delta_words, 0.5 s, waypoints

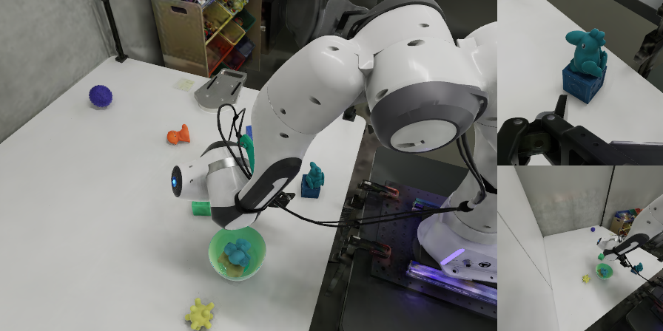R 102 753 573, 75 54 38, 47 -3 -88, 87. Camera 889, 0 76 65, 100 0 0

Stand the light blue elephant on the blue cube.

R left 74 up 19 near 109 tipnear 19 ccw 10 tipleft 30 open 1
